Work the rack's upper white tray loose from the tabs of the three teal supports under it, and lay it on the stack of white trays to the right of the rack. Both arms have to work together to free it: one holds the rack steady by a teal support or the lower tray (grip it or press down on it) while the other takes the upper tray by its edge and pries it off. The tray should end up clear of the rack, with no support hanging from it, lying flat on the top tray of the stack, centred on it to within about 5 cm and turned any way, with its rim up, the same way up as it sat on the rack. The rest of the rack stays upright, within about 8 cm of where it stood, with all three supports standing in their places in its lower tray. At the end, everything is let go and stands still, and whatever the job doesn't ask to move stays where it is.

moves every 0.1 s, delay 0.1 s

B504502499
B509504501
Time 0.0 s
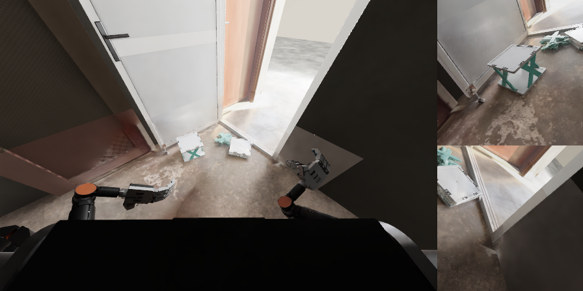C549 R624663357487570570401495486141e619634255 L390689332474538589596507526145e376640246 E500548

B513507501
B517509502
B518510502
B519510502
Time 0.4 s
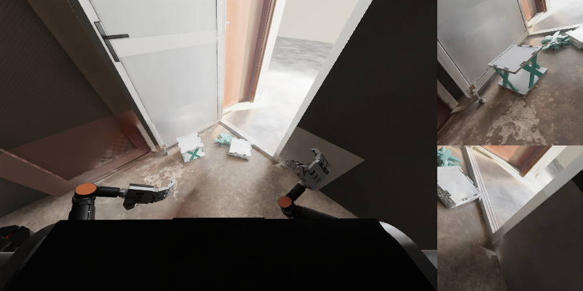C549 R624663357487570570401495486141e619634255 L390689332474538589596507526145e376640246 E500548

B519510502
B519510502
B518510503
B518510503
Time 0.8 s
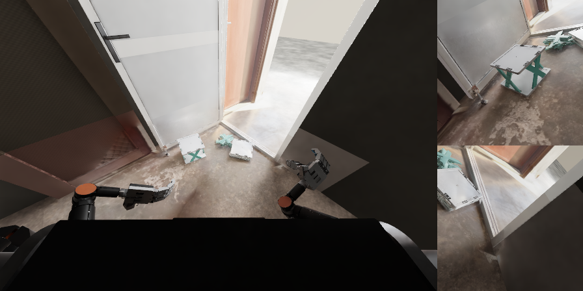C549 R624663357487570570401495486141e619634255 L390689332474538589596507526145e376640246 E500548

B518510503
B518509503
B519509503
B519510503
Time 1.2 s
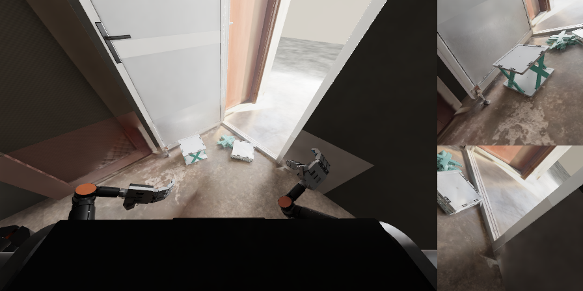C549 R624663357487570570401495486141e619634255 L390689332474538589596507526145e376640246 E500548

B519510503
B519510503
B518510503
B518510503
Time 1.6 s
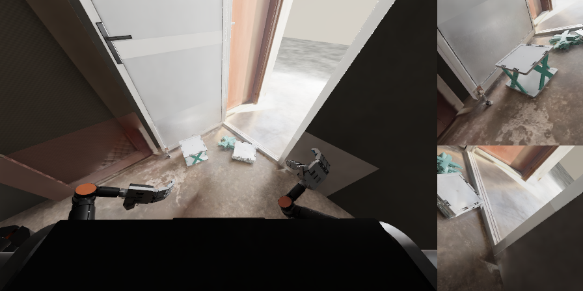C549 R624663357487570570401495486141e619634254 L390689332474538589596507526145e376640246 E500548

B518510503
B518510503
B519510503
B519510503
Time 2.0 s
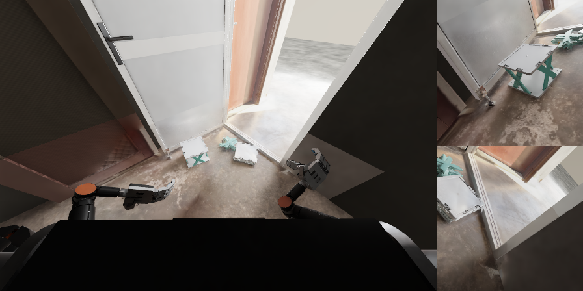C549 R624663357487570570401495486141e619634255 L390689332474538589596507526145e376640246 E500548

B519510503
B519510502
B519510503
B518510503
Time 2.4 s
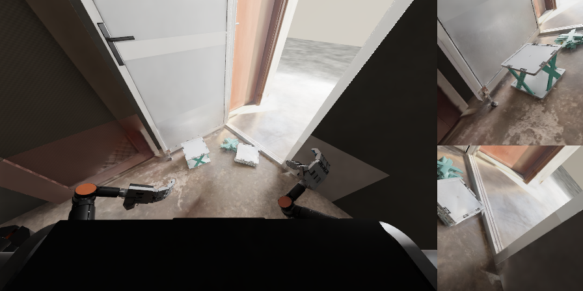C549 R624663357487570570401495486141e619634255 L390689332474538589596507526145e376640246 E500548

B518510503
B518510503
B518509503
B519509503
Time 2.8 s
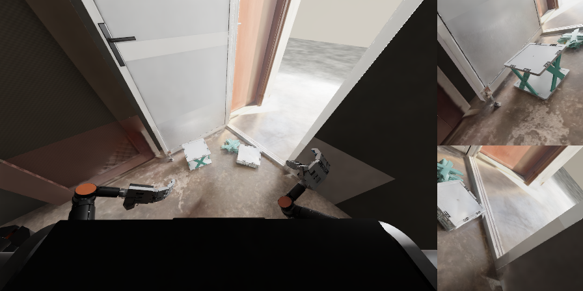C549 R624663357487570570401495486141e619634255 L390689332474538589596507526145e376640246 E500548

B519510503
B519510502
B519510502
B519510503
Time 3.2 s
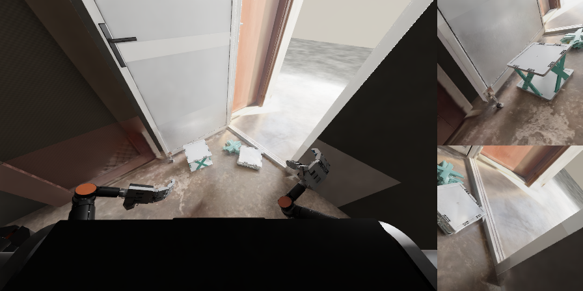C549 R624663357487570570401495486141e619634255 L390689332474538589596507526145e376640246 E500548

B518510503
B518510503
B518510503
B518510503
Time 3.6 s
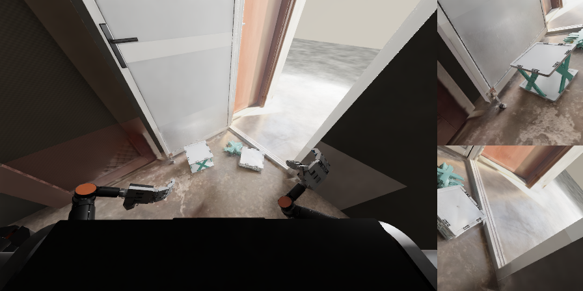C549 R624663357487570570401495486141e619634255 L390689332474538589596507526145e376640246 E500548

B519510503
B519510503
B519510503
B519510503
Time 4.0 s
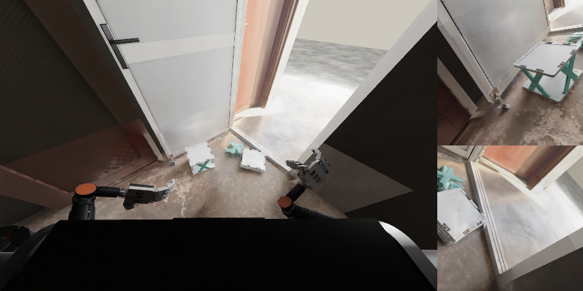C549 R624663357487570570401495486141e619634255 L390689332474538589596507526145e376640246 E500548

B519510503
B518510503
B518509503
B518509502
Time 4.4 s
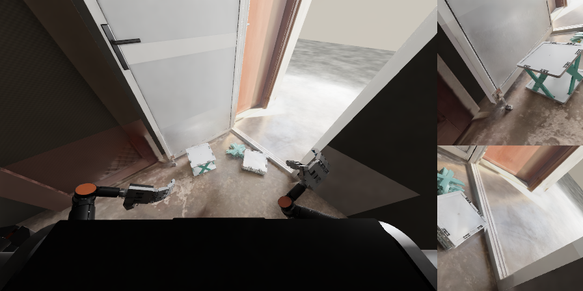C549 R624663357487570570401495486141e620634255 L390689332474538589596507526145e376640246 E500548

B518509503
B519510503
B519510503
B519510503
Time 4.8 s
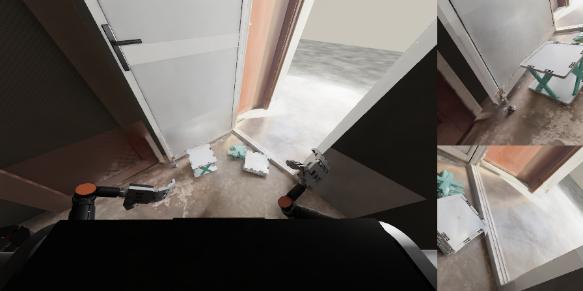C549 R624663357487570570401495486141e619634255 L390689332474538589596507526145e376640246 E500548

B519510503
B519510503
B518510503
B518510502
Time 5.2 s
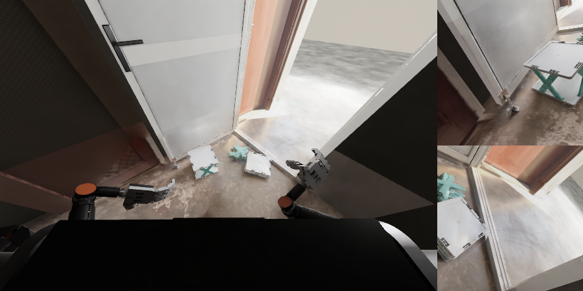C549 R624663357487570570401495486141e619634254 L390689332474538589596507526145e376640246 E500548

B518510503
B519510503
B519510503
B519510503
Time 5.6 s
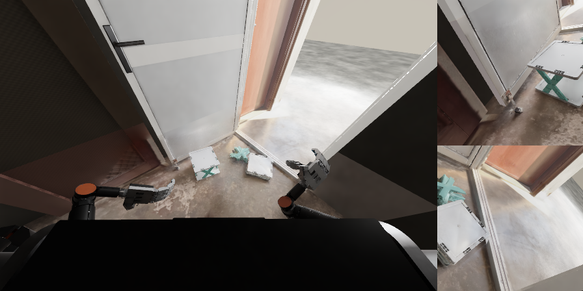C549 R624663357487570570401495486141e619634255 L390689332474538589596507526145e376640246 E500548

B519510503
B518510503
B518510503
B518510503
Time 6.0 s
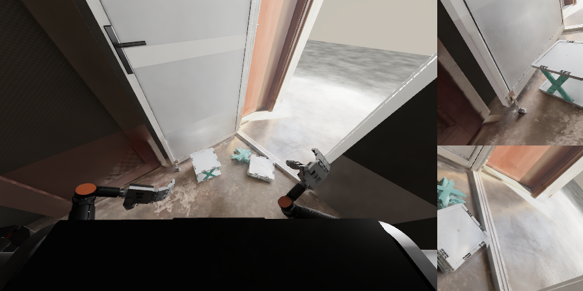C549 R624663357487570570401495486141e620634255 L390689332474538589596507526145e376640246 E500548

B519509502
B519509502
B519509503
B519510503
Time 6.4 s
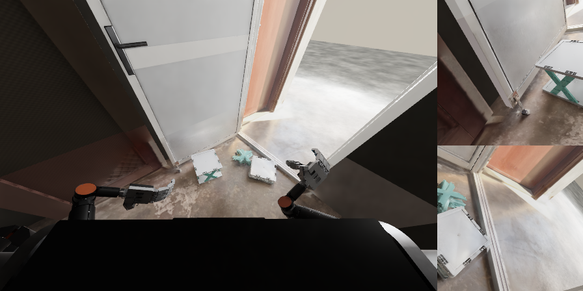C549 R624663357487570570401495486141e619634255 L390689332474538589596507526145e376640246 E500548

B518510503
B518510503
B518510503
B519510503
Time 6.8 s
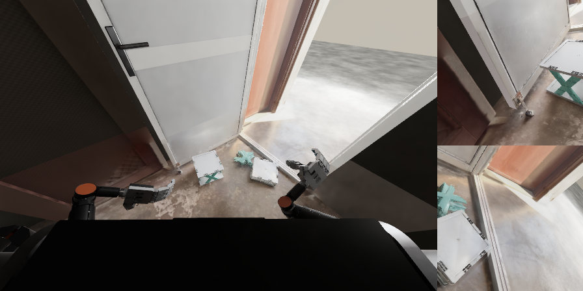C549 R624663357487570570401495486141e619634255 L390689332474538589596507526145e376640246 E500548

B519510503
B519510503
B519510503
B519510503
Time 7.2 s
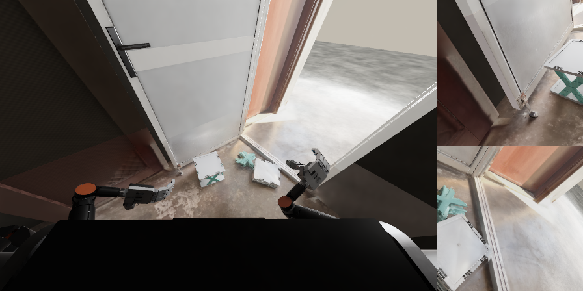C549 R624663357487570570401495486141e619634255 L390689332474538589596507526145e376640246 E500548

B519510503
B519510503
B518510503
B518510503
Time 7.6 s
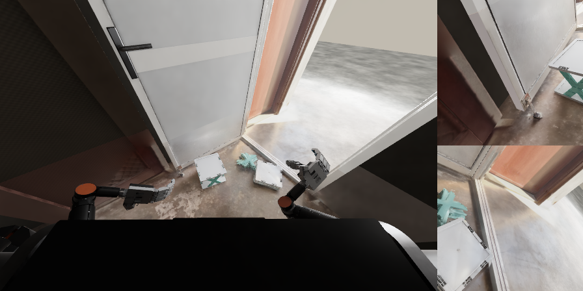C549 R624663357487570570401495486141e619634254 L390689332474538589596507526145e376640246 E500548

B518510502
B518509502
B519509503
B519509503
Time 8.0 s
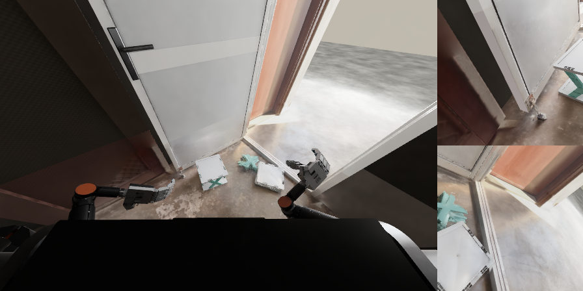C549 R624663357487570570401495486141e619634255 L390689332474538589596507526145e376640246 E500548

B519510503
B519510503
B519510503
B519510503
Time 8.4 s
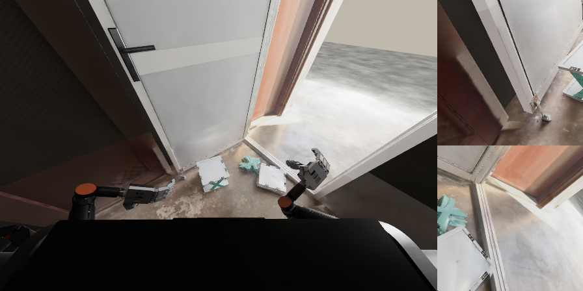C549 R624663357487570570401495486141e619634255 L390689332474538589596507526145e376640246 E500548

B519510503
B518510503
B518510503
B518510503
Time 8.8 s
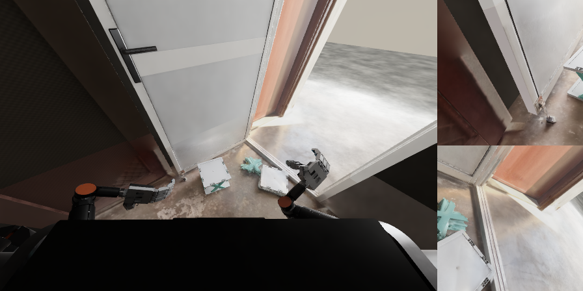C549 R624663357487570570401495486141e619634255 L390689332474538589596507526145e376640246 E500548

B518510503
B519510503
B519510503
B519510503
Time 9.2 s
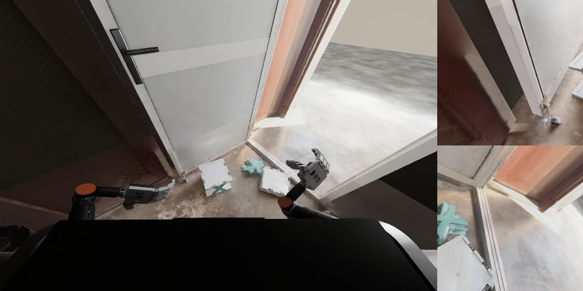C549 R624663357487570570401495486141e620634254 L390689332474538589596507526145e376640246 E500548

B519509502
B519509502
B519509503
B519510503
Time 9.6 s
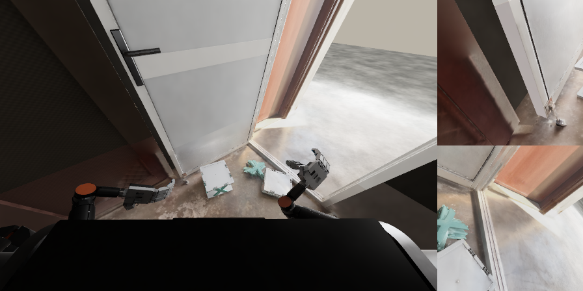C549 R624663357487570570401495486141e619634255 L390689332474538589596507526145e376640246 E500548

B518510503
B518510503
B518510503
B519510503
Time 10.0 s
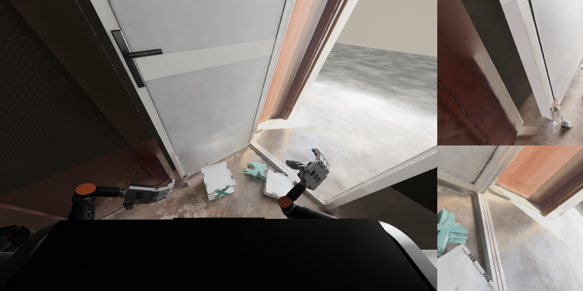C549 R624663357487570570401495486141e619634255 L390689332474538589596507526145e376640246 E500548

B519510503
B519510503
B519510503
B519510502
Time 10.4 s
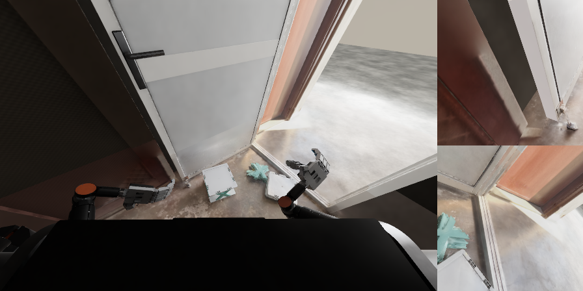C549 R624663357487570570401495486141e619634255 L390689332474538589596507526145e376640246 E500548

B519510503
B519510503
B514507502
B509505501
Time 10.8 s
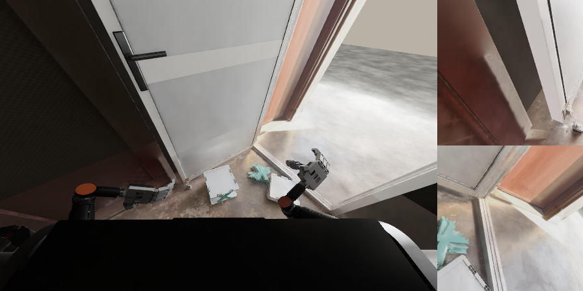C549 R624663357487570570401495486141e620634254 L390689332474538589596507526145e376640245 E500548

B505503501
hold
hold
R500507500e500507500 L500507500e500507500
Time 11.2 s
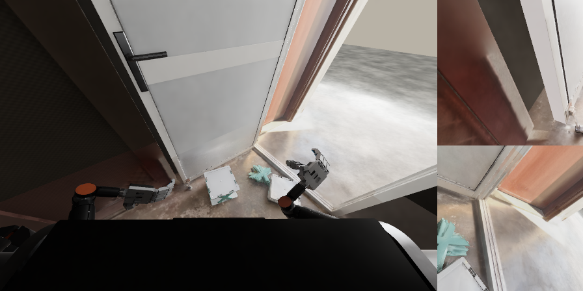C549 R624663357487570570401495486141e619635255 L390689332474538589596507526145e376641246 E500548

R500514500e500514500 L500514500e500514500
R500518500e500518500 L500518500e500518500
R500518500e500518500 L500518500e500518500
R500518500e500517500 L500518500e500517500
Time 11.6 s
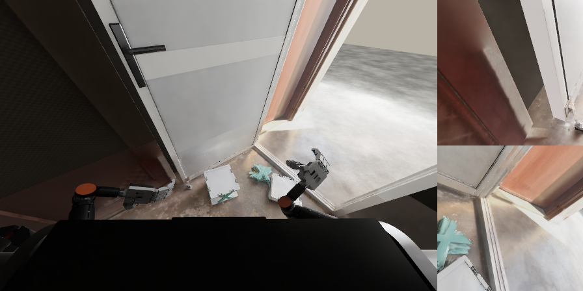C549 R624663357487570570401495486141e619634255 L390689332474538589596507526145e376640246 E500548

R500518500e500517500 L500518500e500517500
R500517500e500518500 L500517500e500518500
R500517500e500518500 L500517500e500518500
R500518500e500517500 L500518500e500517500
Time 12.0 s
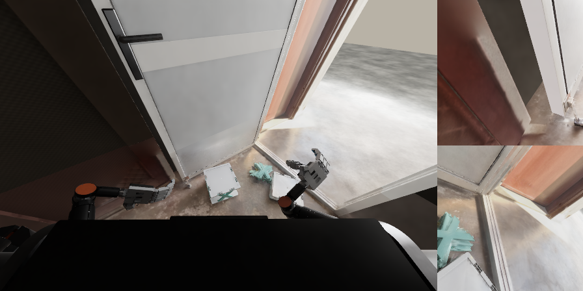C549 R624663357487570570401495486141e619634255 L390689332474538589596507526145e376640246 E500548

R500518500e500517500 L500518500e500517500
R500517500e500518500 L500517500e500518500
R500517500e500518500 L500517500e500518500
R500518500e500517500 L500518500e500518500
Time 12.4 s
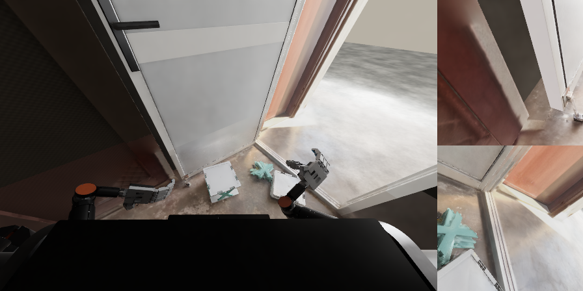C549 R624663357487570570401495486141e619634255 L390689332474538589596507526145e376640246 E500548

R500518500e500517500 L500518500e500517500
R500518500e500518500 L500518500e500517500
R500517500e500518500 L500517500e500518500
R500517500e500518500 L500517500e500518500
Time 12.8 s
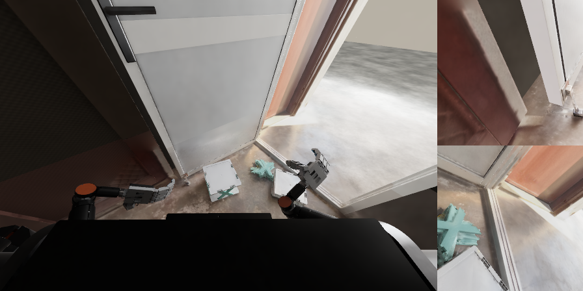C549 R624663357487570570401495486141e619634255 L390689332474538589596507526145e376639246 E500548

R500518500e500517500 L500518500e500517500
R500518500e500517500 L500518500e500517500
R500517500e500518500 L500517500e500518500
R500517500e500518500 L500517500e500518500
